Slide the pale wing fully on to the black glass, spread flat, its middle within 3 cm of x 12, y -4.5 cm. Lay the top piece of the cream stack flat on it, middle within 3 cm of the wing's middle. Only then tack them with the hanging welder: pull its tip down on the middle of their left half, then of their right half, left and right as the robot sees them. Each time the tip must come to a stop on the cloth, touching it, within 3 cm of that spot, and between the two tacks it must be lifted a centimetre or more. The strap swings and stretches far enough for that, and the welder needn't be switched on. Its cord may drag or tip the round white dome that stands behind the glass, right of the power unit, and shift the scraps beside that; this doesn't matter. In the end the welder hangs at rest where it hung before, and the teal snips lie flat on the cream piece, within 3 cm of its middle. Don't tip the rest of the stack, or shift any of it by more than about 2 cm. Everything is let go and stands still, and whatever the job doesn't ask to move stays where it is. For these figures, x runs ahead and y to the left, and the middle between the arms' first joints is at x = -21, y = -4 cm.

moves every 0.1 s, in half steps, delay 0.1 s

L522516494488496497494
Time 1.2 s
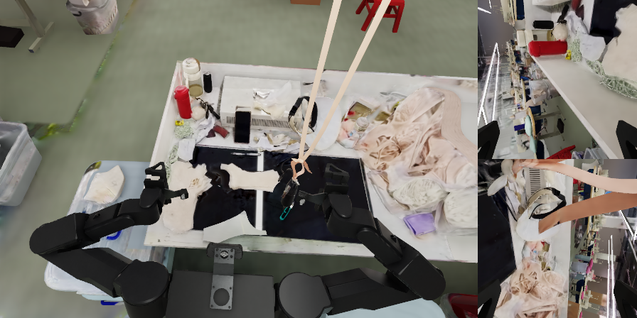C556 R570691358506535594503406535099e631705281 L437717376507536593501593464099e359711319

L541536487474490496494
L591554478461494491485
L596564467452488497488
L609590456436482499482e666290633
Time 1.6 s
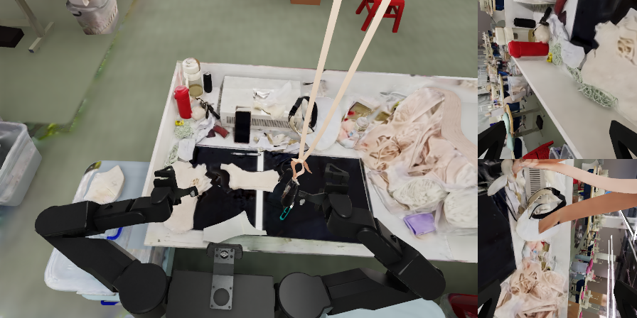C556 R570691358506535594503406535099e631705281 L448723374504554584513583446081e371697333

L621602453430478501488e699334642
L619594457434480505483e695406627
L608580472446486502489
L595576481445476492483
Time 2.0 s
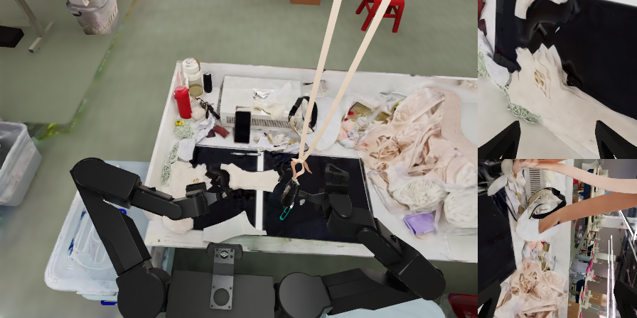C556 R570691358506535594503406535099e631705281 L472741364497586551524550417057e401679355

L603582477443478490488
L607574476449480490484e598558551
L597568481449478490490e583552536
L572548495466484494490
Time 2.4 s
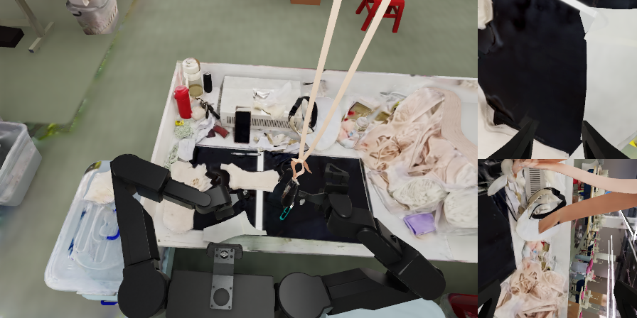C556 R570691358506535594503406535099e631705281 L491755358499599514538513408035e417690365

L554544494472486496495
L526526494484492497500e523516506
L512510499494496498500e512496501
L496504502
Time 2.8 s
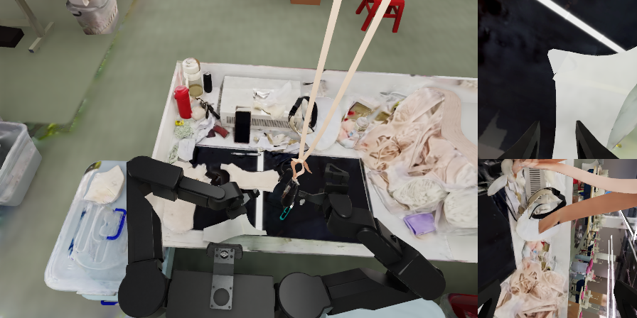C556 R570691358506535594503406535099e631705281 L499761356503600500543499410030e424695368

L496502506
L496502506
L496502506
L498500504
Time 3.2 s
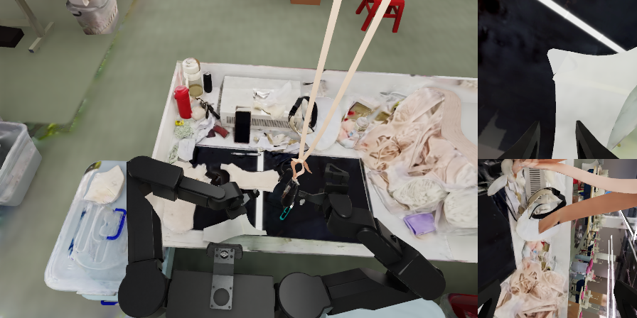C556 R570691358506535594503406535099e631705281 L498761357502600501543500410030e424695368

hold
hold
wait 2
L500518494
L497536486
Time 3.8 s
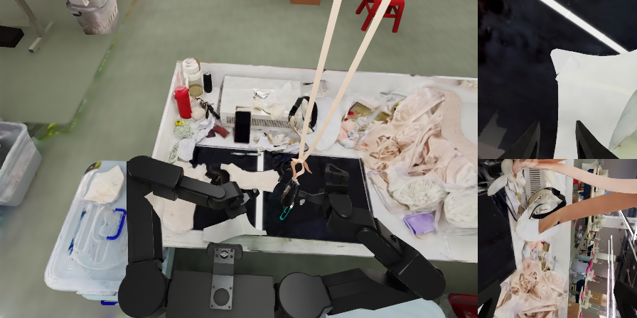C556 R570691358506535594503406535099e631705281 L498762357501600501544500410030e425695368

L497544484e516500503
L497542480e518496503
L493536482496502504500
L499524492
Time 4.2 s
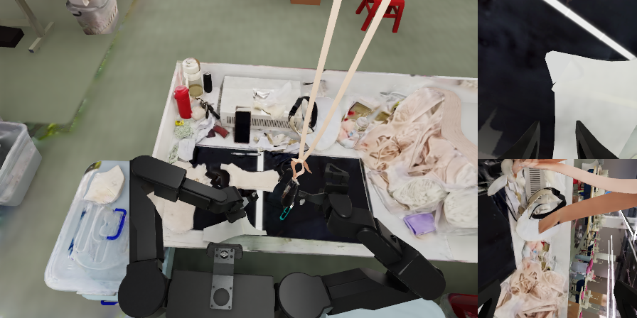C556 R570691358506535594503406535099e631705281 L498769356501600501545500411030e427695368

L499518492
L499510492e506500500
L499508492e504498500
L497508490
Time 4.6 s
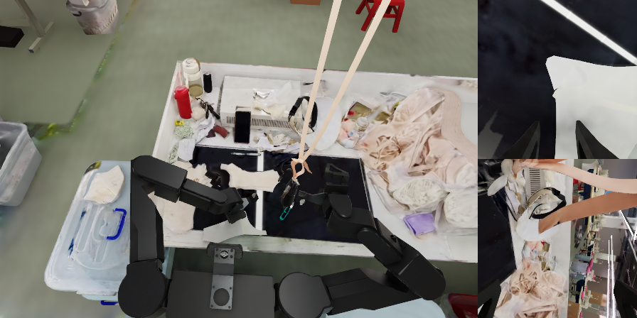C556 R570691358506535594503406535099e631705281 L498771356501600501545500411030e428695368

L500502494
L500502494
L500502494
L500502494
L500502496
L500502496
L500502496
hold
L500500498500502500470
L500500498500502500470
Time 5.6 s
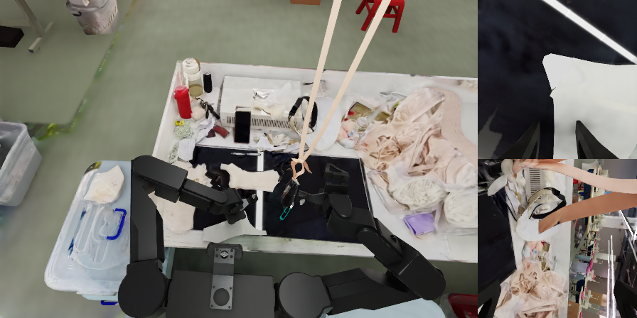C556 R570691358506535594503406535099e631705281 L498771356501600501544500410015e428695368

L500500498500500500485
L500500498500500500492
L500500498500502500492
L500500500500500500492
L499494518500502500492
L499490536
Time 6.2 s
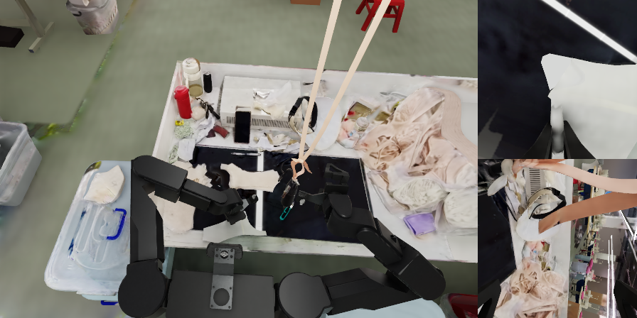C556 R570691358506535594503406535099e631705281 L498771355502600499540498408009e428694368

L497490564502500502492
L498490580506500500492e491470493
L494492585508498499492e491470493
L487492577506498502492
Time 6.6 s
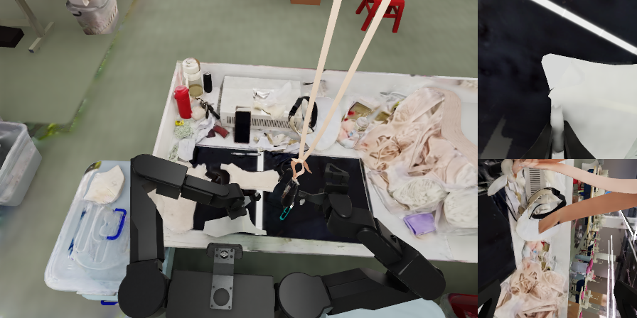C556 R570691358506535594503406535099e631705281 L500771363501600499532498405009e428692368

L488496557504494500492
L487494541504492500492
L488494527504494502492
L490494523504492502492
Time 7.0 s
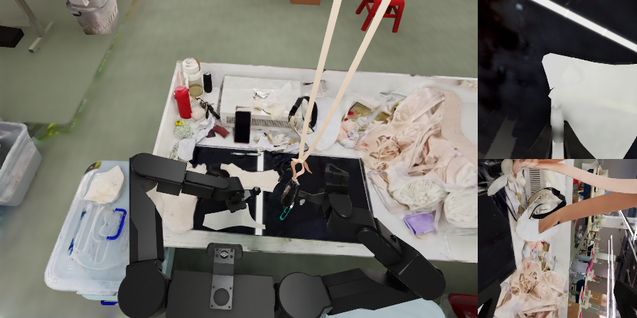C556 R570691358506535594503406535099e631705281 L500771366501600498532498405009e427691368

L490494523504494500492
L492494523504496500492
L491494521504494500492
L495496512
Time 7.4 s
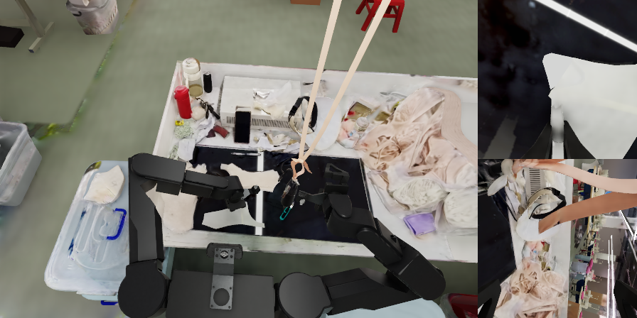C556 R570691358506535594503406535099e631705281 L499770368501600500534499406009e427691367

L496498504
hold
hold
hold
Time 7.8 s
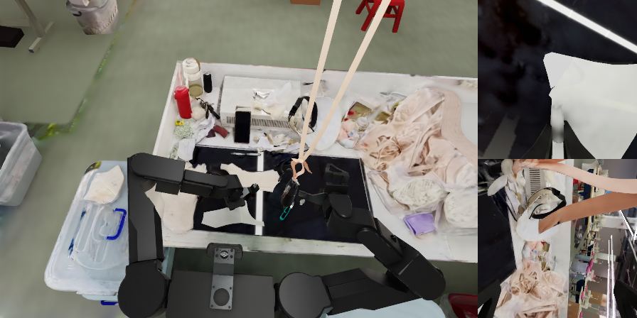C556 R570691358506535594503406535099e631705281 L498770369501600500535500406010e426691367

hold
hold
L500500500500500500522
L500500500500500500523
L500500500500500500518
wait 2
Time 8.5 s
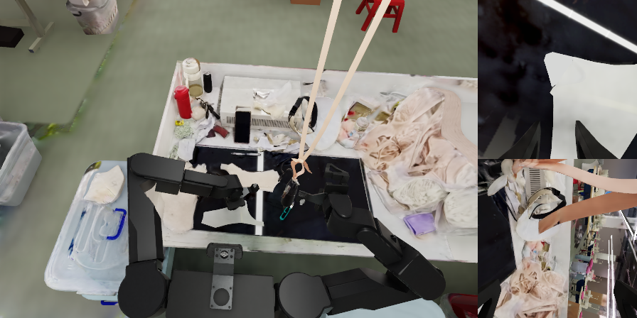C556 R570691358506535594503406535099e631705281 L498770369501600500535500406029e426690367

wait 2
L502472502
L502444502
L532440534500520498500
L565452564500544496500e552462496
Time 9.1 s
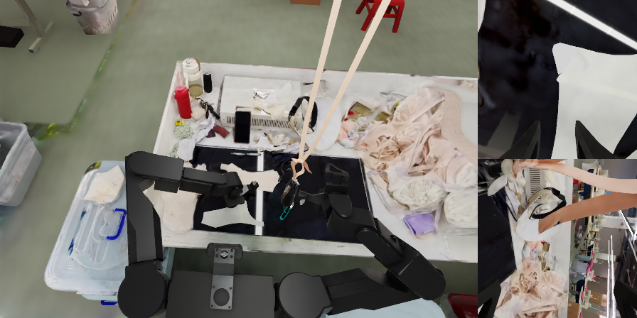C556 R570691358506535594503406535099e631705281 L498763370499600499526499404029e429686367

L583478594502542498500e586480504
L591488598504546500500
L572500579502534500500
L553504562500518498500
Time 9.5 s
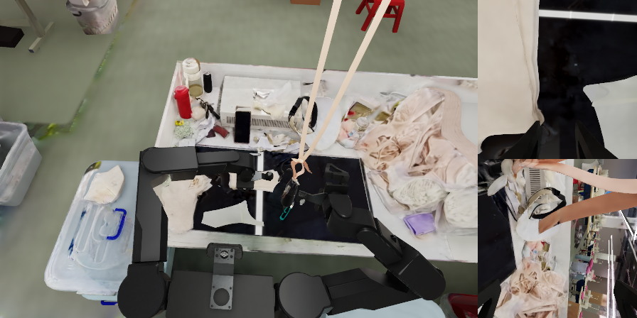C556 R570691358506535594503406535099e631705281 L512756388500600502493502400029e440683366

L532514524496510498500e550506498
L522518498e534500498
L511514487
L515504489
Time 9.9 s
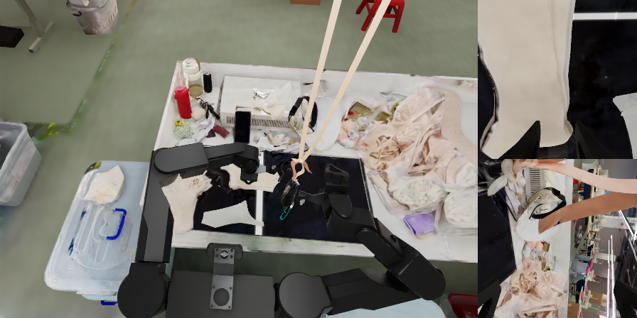C556 R570691358506535594503406535099e631705281 L514758393501600500491501400029e446684367

L515504487
L515504487
L511504489
L507502491
